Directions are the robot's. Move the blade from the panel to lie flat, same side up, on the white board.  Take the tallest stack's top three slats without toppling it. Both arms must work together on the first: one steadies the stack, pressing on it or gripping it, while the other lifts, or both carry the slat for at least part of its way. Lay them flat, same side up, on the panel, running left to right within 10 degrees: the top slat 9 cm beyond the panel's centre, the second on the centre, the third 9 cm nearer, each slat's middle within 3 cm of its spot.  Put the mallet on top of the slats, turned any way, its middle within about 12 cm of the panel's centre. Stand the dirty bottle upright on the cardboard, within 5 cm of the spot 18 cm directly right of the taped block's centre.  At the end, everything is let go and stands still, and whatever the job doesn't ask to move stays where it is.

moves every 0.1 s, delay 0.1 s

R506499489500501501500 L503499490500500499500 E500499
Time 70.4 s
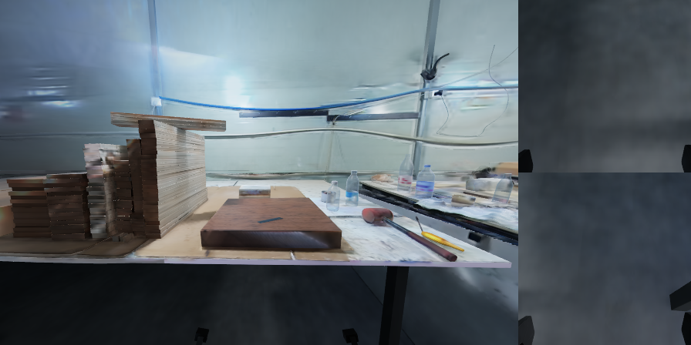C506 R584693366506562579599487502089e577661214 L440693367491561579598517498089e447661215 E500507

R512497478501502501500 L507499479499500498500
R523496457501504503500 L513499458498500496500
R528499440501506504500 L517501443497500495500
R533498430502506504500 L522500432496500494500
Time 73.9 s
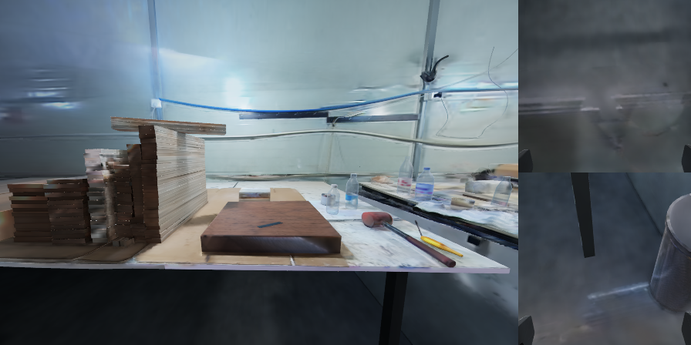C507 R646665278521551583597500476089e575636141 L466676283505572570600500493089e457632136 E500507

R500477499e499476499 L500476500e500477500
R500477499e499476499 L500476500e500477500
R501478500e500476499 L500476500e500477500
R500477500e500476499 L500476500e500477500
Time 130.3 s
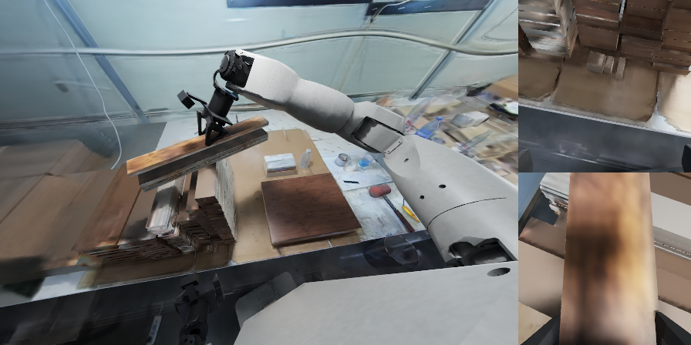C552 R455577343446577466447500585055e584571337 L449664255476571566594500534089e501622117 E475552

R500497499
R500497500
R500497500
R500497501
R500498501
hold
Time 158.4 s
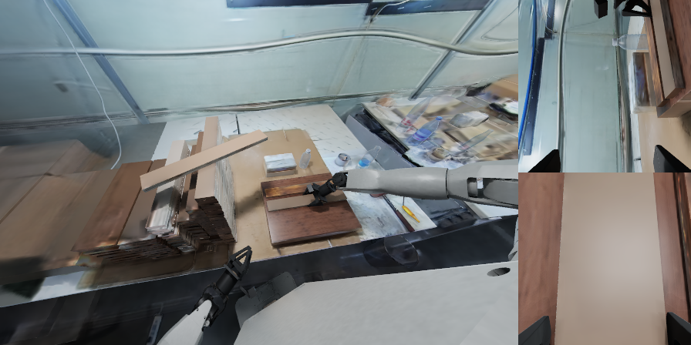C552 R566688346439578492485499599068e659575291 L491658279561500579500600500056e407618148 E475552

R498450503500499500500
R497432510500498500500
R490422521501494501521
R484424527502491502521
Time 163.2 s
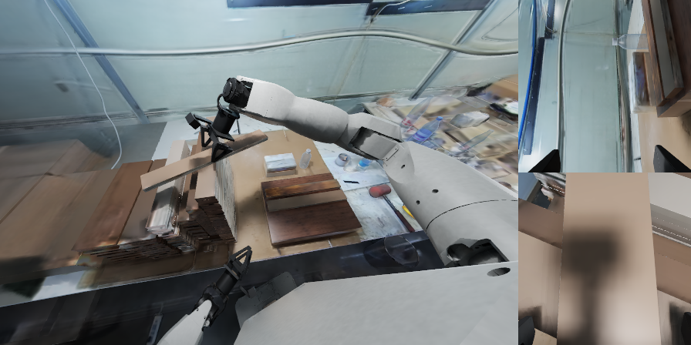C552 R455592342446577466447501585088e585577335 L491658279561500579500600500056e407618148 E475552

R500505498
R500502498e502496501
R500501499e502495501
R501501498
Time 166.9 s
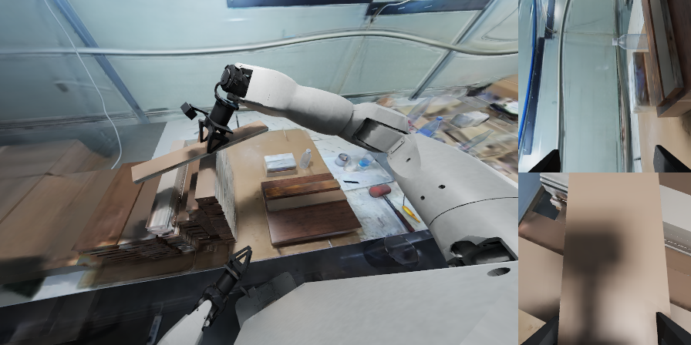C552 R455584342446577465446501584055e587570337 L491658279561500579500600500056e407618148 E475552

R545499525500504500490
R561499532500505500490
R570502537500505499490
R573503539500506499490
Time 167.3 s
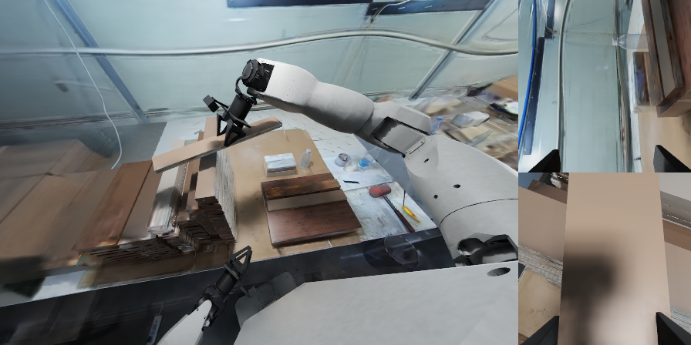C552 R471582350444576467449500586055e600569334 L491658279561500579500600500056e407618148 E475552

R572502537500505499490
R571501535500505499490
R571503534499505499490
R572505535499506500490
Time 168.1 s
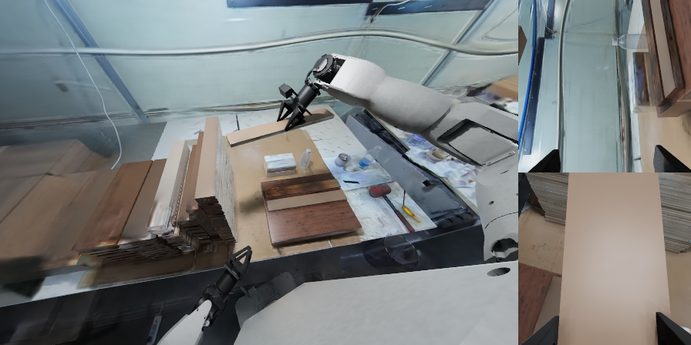C552 R522585374441576475460499592055e636564319 L491658279561500579500600500056e407618148 E475552

R565544487499506499490e548498455
R545535486498504499490e533497467
R545542480498504498490e534492464
R532529485499503499490
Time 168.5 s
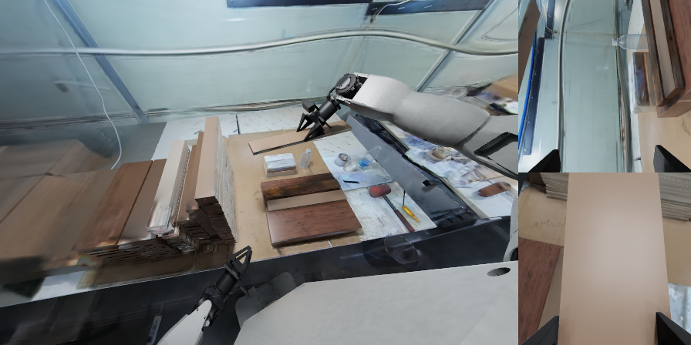C552 R545598371439576479467499594055e652563304 L491658279561500579500600500056e407618148 E475552

R536533480499503499490
R542542475499504499490
R545556465498505499490
R548564461497505497490
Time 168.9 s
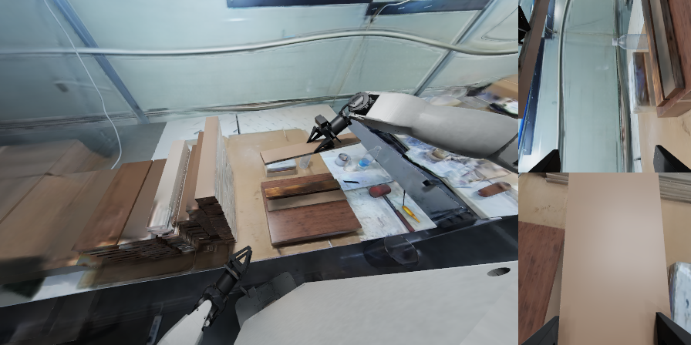C552 R555607367437576483470496595055e661559294 L491658279561500579500600500056e407618148 E475552

R536564458498505498490
R526561456498504499490
R514561454499504499490
R508563452498503498490
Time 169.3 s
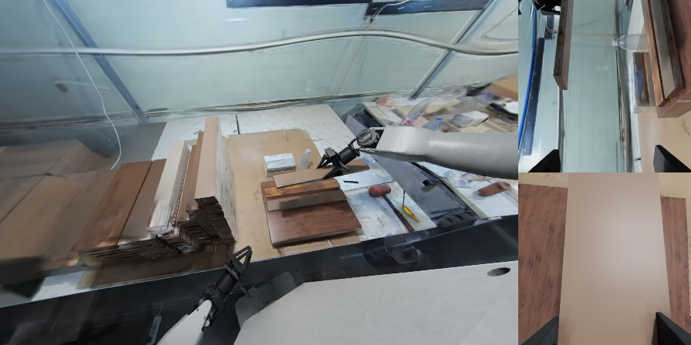C552 R571633352438577487478499597055e669553281 L491658279561500579500600500056e407618148 E475552

R500564450498502498490
R495563450498502499490
R491564450499502499490
R489563448498502499490
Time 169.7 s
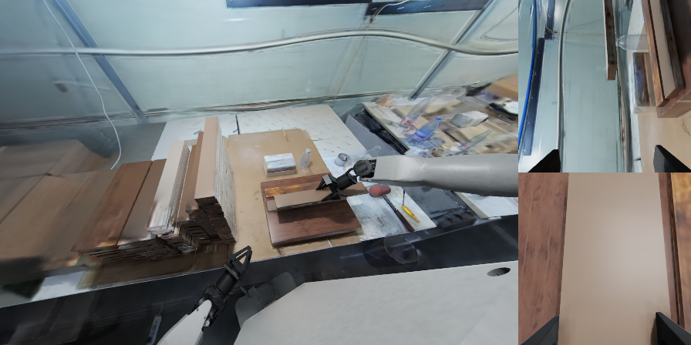C552 R573658337439579491484498599055e670553279 L491658279561500579500600500056e407618148 E475552

R491558461
R494552476
R497538490
R497525497
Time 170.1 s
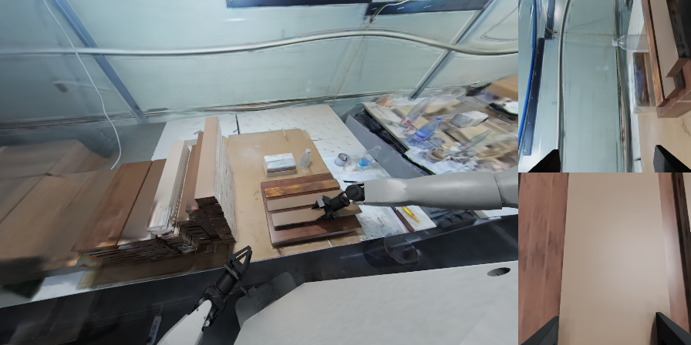C552 R570682322440579491486501599055e667563282 L491658279561500579500600500056e407618148 E475552

R499514495
R500512494
R500507495
R500504494
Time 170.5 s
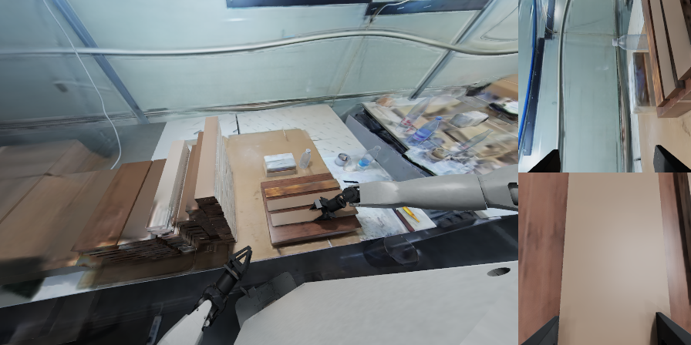C552 R570687324439579492487500599055e666566284 L491658279561500579500600500056e407618148 E475552

R500502493
R500502493
R500502495
R500501496
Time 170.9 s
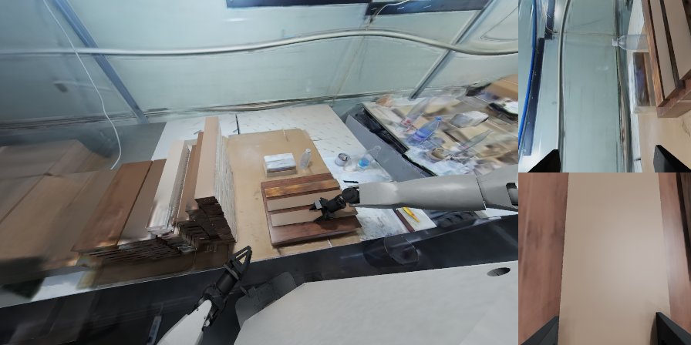C552 R569687323439579492486500599055e666567284 L491658279561500579500600500056e407618148 E475552

R500500498
hold
hold
R500499499500500500521
R500499499500500500521
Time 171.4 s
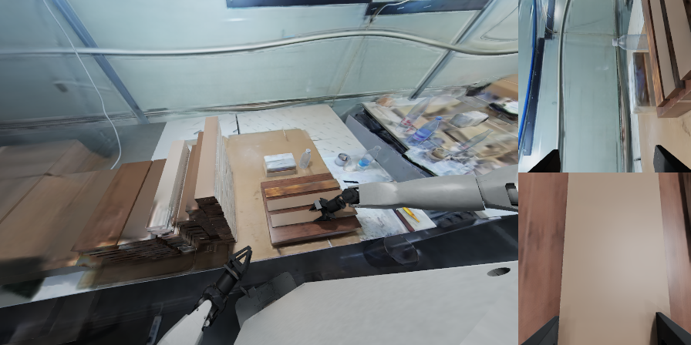C552 R569688323439579492486500599055e665567284 L491658279561500579500600500056e407618148 E475552

R500499500500500500520
R501499500500500500505
hold
hold
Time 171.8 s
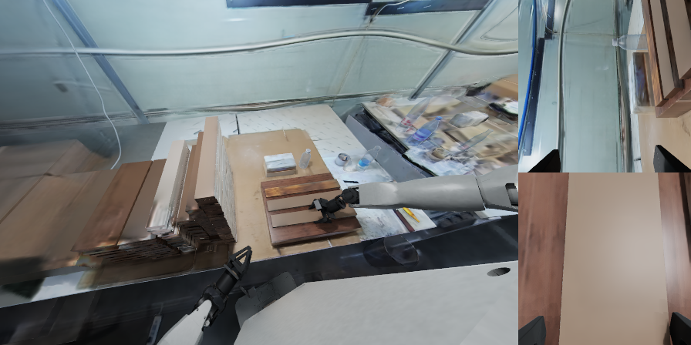C552 R569688323439579492486500599074e665567284 L491658279561500579500600500056e407618148 E475552

hold
R500486501
R500473500
R513458504500504499500
R516465509501506498500
R525462512502508497500
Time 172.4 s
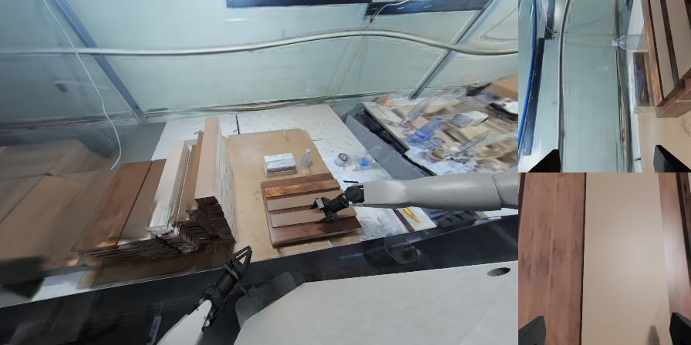C552 R570679321439579492487501599074e668561281 L491658279561500579500600500056e407618148 E475552

R518473507501506498500
R537482510500512497485
R562493520500521494485
R579498524500525491491
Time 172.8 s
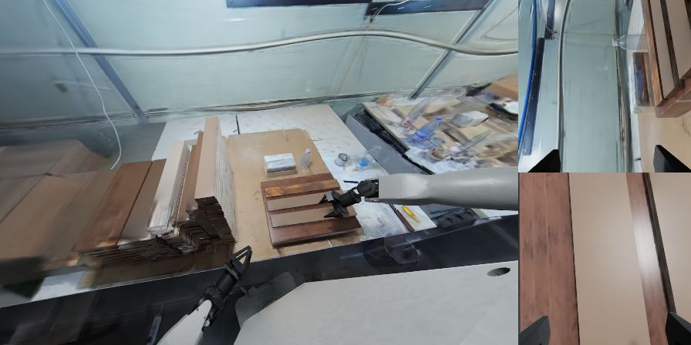C552 R580670325440580500501501600064e672551275 L491658279561500579500600500056e407618148 E475552

R586500524500526490500
R582501522499526491500
R579501520498525492500e502473490
R579501520497525492500e500477494
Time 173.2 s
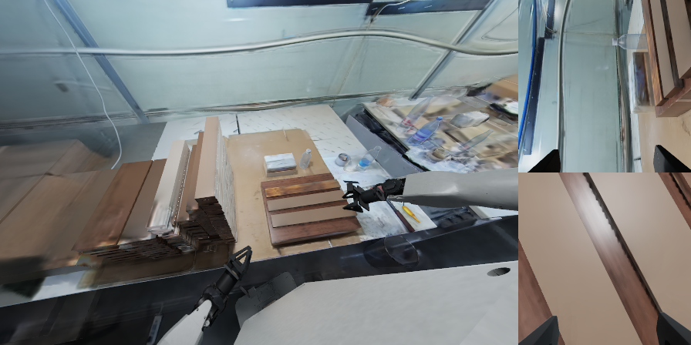C552 R607671333451586516531500595059e675540267 L491658279561500579500600500056e407618148 E475552

R584502519496527492500
R589503518495526492500
R584501519495525493500
R578500522496525494500
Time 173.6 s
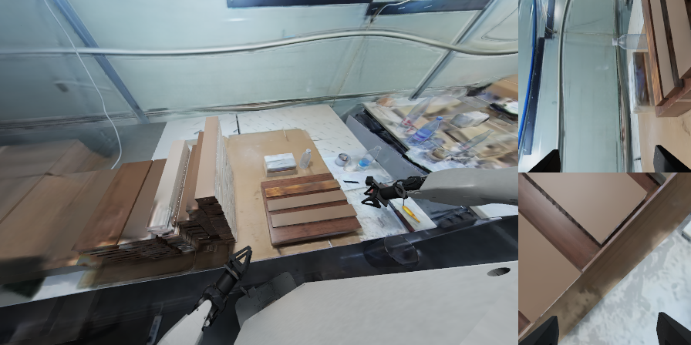C552 R640672341469591527565500576059e675535265 L491658279561500579500600500056e407618148 E475552

R576499521495525494500
R576500520494525495500
R575501521494525496500
R570501522495523497500
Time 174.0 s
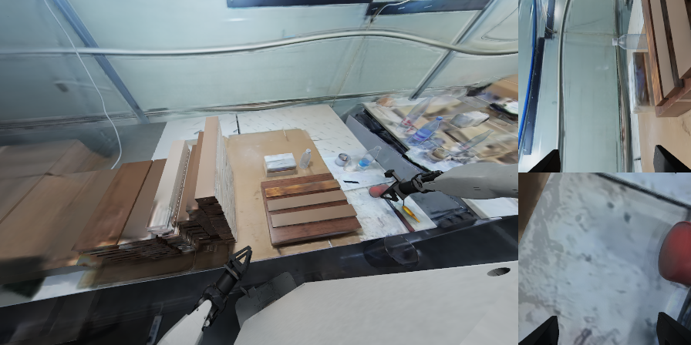C552 R671672348486595527587499549059e675536266 L491658279561500579500600500056e407618148 E475552

R565502520495522497500
R543509514497515498500
R522516508498508500500
R503513503499503501500
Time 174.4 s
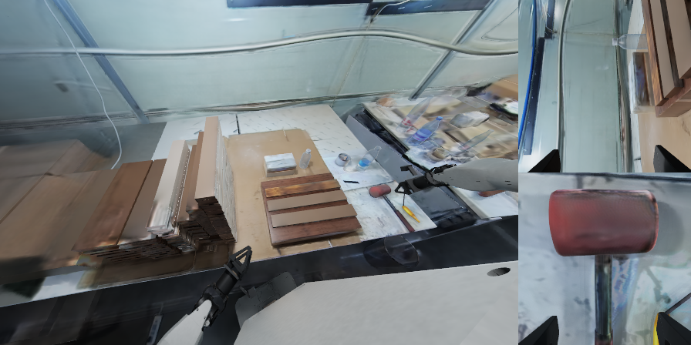C552 R694674354496597524597497525059e674542269 L491658279561500579500600500056e407618148 E475552

R497506502
R498500501
R501497501
R501497501
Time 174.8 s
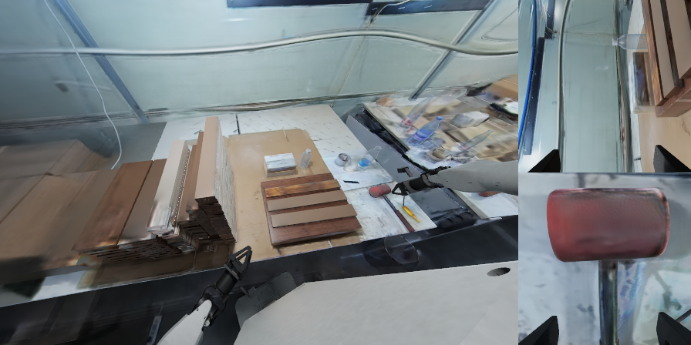C552 R693678354495597523597499524059e674545271 L491658279561500579500600500056e407618148 E475552

R501497501
R502497500
R501498500
R501498500
R500498501
R500498501
hold
R501510498500499501500
R501521497500498501500
R501538495500497500500
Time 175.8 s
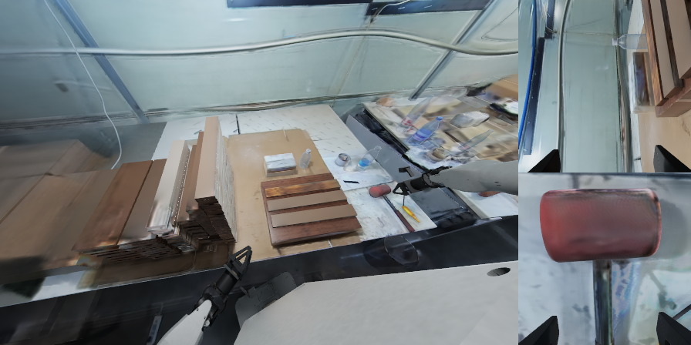C552 R694677355495597524597499524059e674545271 L491658279561500579500600500056e407618148 E475552

R494551494499496501500
R491553496498496502500
R491547500498498502500
R493534504
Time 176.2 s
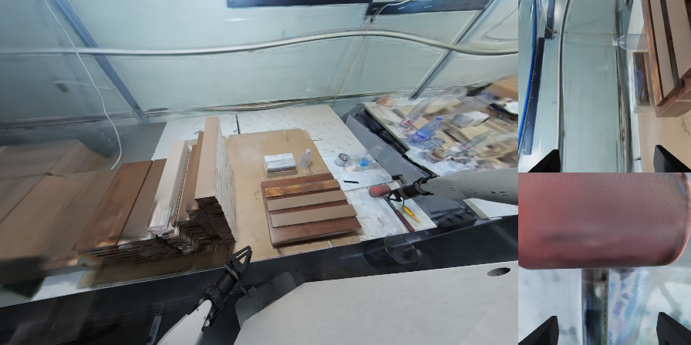C552 R696695354494597524596499527059e671558277 L491658279561500579500600500056e407618148 E475552

R494525504
R495514501500499500460
R498506498500499500460
R499502497500499500460
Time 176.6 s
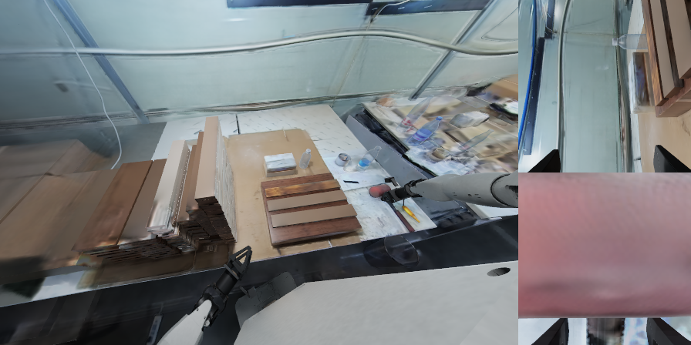C552 R693703356493597524596500528037e668566280 L491658279561500579500600500056e407618148 E475552

R500501497500500500473
R500501497500500500479
R500501497499499500479
R500501497499499500479
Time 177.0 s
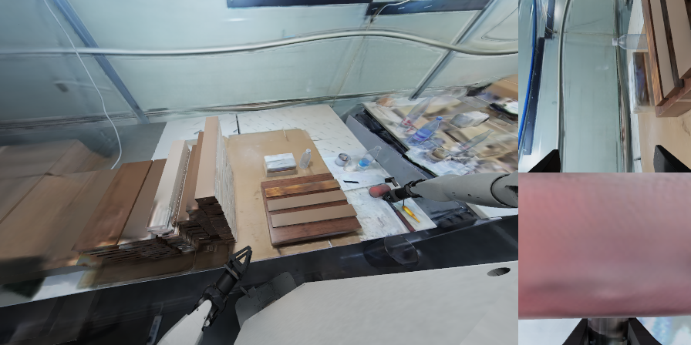C552 R693703356492597524596501527021e668566280 L491658279561500579500600500056e407618148 E475552

R500490498
R501479498
R501462499
R505448503
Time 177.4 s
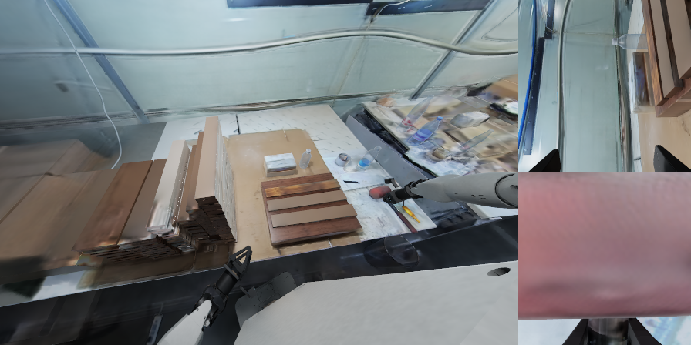C552 R693702354493597522596500529021e668564280 L491658279561500579500600500056e407618148 E475552

R509437512504502500490
R510433516505502499490
R508447511504501499490
R504462507e502471494
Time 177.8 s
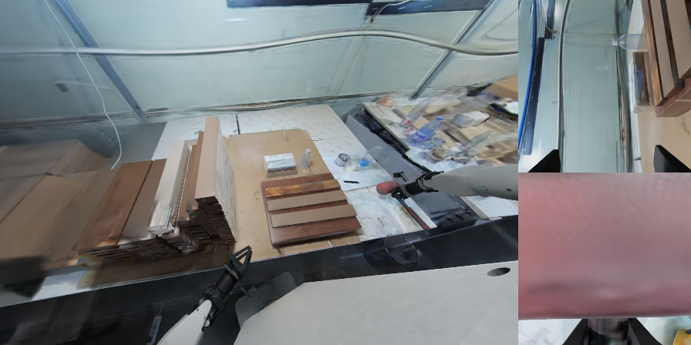C552 R693684352493598521596500529021e673550274 L491658279561500579500600500056e407618148 E475552

R501478507e500483500
R499487506e499489502
R503493499
R504494500
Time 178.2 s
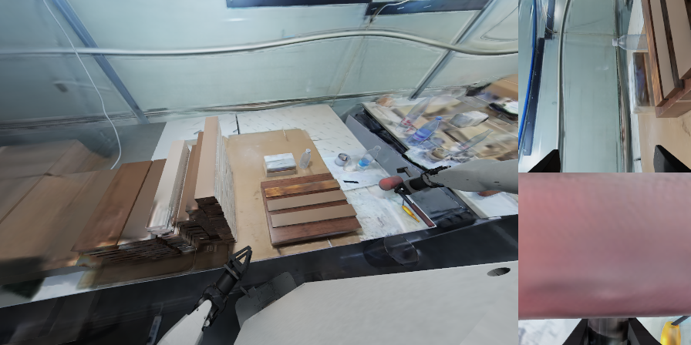C552 R693678353493597522596500530021e673544272 L491658279561500579500600500056e407618148 E475552

R502490507
R501489510
R501488510
R502490508
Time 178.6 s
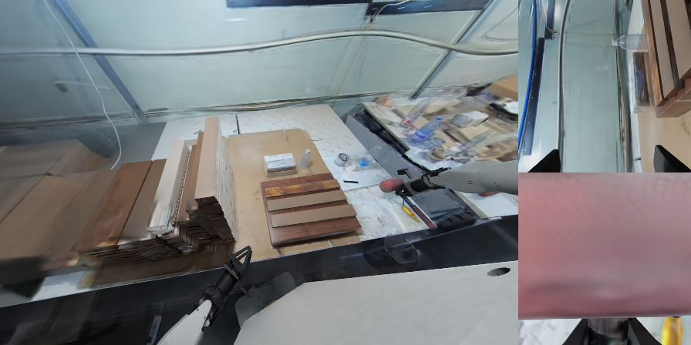C552 R693679352494598521596500529021e673544272 L491658279561500579500600500056e407618148 E475552

R502493505
R500497502
R499498501
R499498501
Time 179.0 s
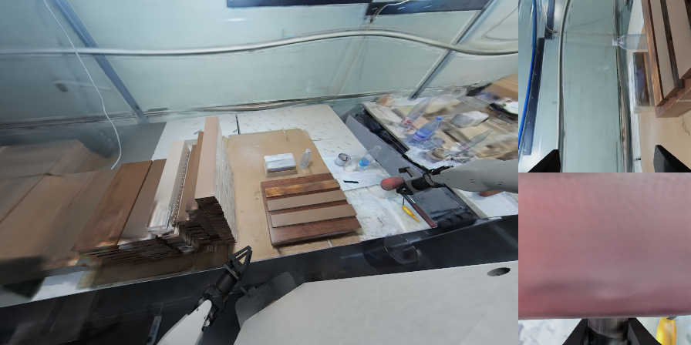C552 R694677354494597523596500529021e673543272 L491658279561500579500600500056e407618148 E475552

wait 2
R487498499500496501490
R475498497500492500490
R455497493500485500490
R441498491499481501490
R433497489499479502490
